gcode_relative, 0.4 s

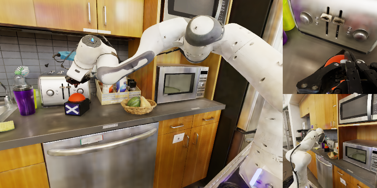R 789 438 317, 74 6 -67, 9 -100 1, 0. Camera -36 607 500, 76 -59 -28, -60 -80 4

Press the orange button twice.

G91 G1 X0.1 Y-0.9 Z-1.0 A0.0 B0.0 C0.0 S0.4
